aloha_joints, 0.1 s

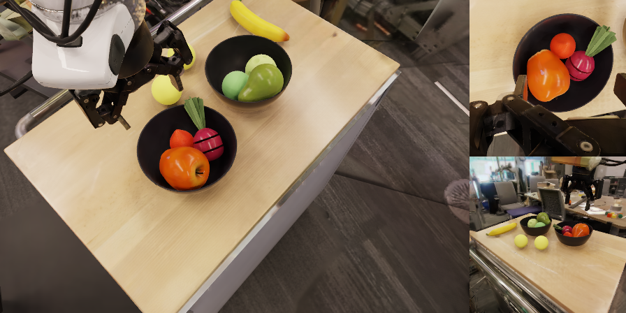R joints -17 21 -4 -90 8 108 -15, 622 -205 170, -1 10 -99, 14 99 10, 87. Camera 891 -336 557, -30 34 -89, 75 66 0
[-0.293, 0.372, -0.074, -1.565, 0.131, 1.889, -0.270, 1.00]

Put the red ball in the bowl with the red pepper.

done
